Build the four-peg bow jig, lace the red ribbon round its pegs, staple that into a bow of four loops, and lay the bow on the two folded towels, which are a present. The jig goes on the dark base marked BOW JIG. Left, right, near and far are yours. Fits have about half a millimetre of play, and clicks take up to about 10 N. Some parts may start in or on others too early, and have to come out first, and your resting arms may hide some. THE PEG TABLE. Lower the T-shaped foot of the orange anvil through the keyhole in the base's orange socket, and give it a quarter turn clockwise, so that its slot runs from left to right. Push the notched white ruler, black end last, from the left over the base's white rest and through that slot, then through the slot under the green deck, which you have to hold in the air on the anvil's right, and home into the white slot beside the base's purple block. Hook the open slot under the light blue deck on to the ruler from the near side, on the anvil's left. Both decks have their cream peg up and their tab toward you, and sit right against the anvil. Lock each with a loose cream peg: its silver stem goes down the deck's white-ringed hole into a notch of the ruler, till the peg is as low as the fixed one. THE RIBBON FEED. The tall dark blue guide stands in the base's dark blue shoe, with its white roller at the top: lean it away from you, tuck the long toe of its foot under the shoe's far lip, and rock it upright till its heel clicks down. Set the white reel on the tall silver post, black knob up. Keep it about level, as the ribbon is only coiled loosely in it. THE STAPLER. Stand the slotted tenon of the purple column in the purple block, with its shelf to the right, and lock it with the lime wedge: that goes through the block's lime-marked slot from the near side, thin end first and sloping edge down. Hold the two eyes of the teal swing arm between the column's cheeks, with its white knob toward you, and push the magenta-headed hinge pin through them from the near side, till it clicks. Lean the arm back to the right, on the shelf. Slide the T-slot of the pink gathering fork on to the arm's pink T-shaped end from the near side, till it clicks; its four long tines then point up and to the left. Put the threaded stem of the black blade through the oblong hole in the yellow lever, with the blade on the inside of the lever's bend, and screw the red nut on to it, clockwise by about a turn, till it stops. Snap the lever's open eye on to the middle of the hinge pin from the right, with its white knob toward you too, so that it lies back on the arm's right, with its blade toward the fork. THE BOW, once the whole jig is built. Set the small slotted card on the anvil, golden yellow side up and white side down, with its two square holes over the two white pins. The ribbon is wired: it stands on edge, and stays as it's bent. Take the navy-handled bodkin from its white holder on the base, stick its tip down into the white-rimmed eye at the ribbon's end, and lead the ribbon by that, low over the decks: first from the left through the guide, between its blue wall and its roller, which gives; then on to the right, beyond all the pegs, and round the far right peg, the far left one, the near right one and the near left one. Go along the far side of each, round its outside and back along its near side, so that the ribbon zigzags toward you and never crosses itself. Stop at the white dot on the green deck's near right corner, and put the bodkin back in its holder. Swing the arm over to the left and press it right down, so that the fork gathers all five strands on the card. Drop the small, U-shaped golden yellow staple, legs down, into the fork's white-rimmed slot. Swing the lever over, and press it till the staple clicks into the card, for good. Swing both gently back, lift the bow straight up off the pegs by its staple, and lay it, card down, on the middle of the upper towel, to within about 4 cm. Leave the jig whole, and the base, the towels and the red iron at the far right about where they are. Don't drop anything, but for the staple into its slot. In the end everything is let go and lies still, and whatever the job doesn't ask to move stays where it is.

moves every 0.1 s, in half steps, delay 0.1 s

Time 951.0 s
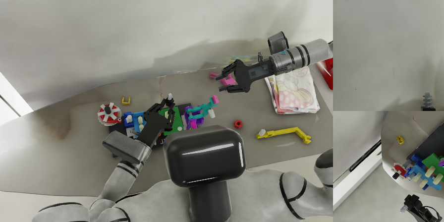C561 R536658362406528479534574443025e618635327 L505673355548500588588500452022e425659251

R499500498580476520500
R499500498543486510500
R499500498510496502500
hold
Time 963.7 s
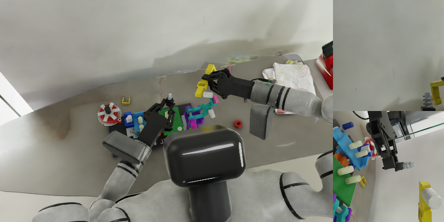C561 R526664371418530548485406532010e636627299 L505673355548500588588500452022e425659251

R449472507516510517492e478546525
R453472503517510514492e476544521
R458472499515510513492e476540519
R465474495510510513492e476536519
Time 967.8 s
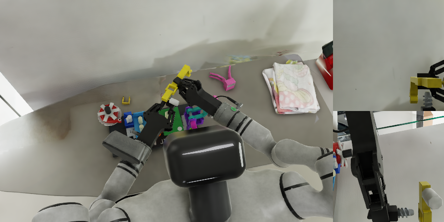C561 R507661366423503564506401513010e623651301 L505673355548500588588500452022e425659251

R497500493
R499502498
R500506500
R500506500
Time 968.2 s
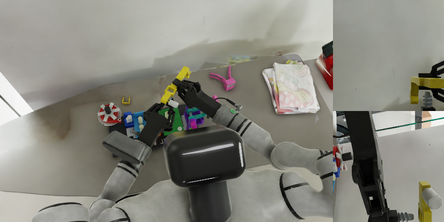C561 R507661365423503564507401513010e622652300 L505673355548500588588500452022e425659251

R499506498
R499508498
R499510498
R499508498
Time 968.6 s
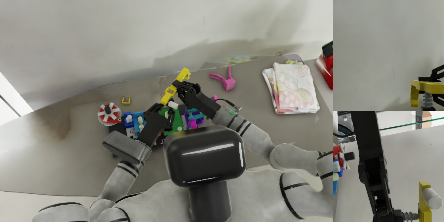C561 R507663365423503564507401513010e622652299 L505673355548500588588500452022e425659251

R499508498
R499508498
R500506500
R499506498
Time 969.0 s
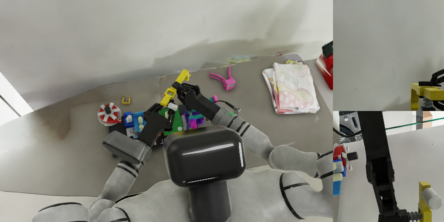C561 R507664364423503564507401513010e622653298 L505673355548500588588500452022e425659251

R499506498
R500508500
R501508502
R500506500
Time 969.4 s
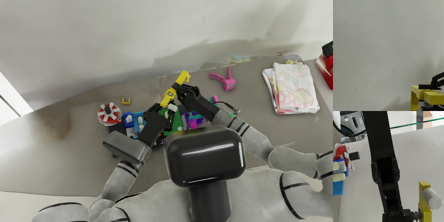C561 R507665364423503564507401513010e621654297 L505673355548500588588500452022e425659251

hold
hold
hold
R499504498
R498506496
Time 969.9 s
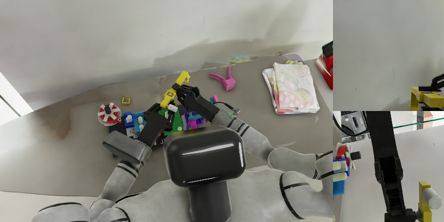C561 R507666364423503564507401512010e621654297 L505673355548500588588500452022e425659251

R499504498
R500506500
R500508500
R500506500
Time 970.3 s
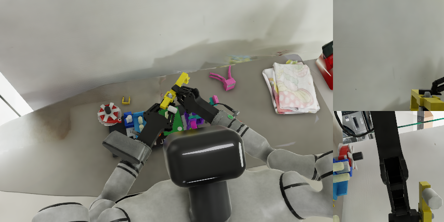C561 R506667364423503564507401513010e621654297 L505673355548500588588500452022e425659251

R500504500
R499506498
R499506498
R500506500
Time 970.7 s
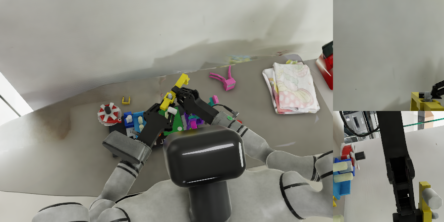C561 R506668364423503564507401513010e621655297 L505673355548500588588500452022e425659251

R499508498
R500506500
hold
hold
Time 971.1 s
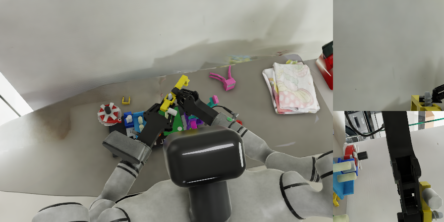C561 R506670364423503564507401513010e620655297 L505673355548500588588500452022e425659251

hold
hold
R500502500
R499506498
R499506498
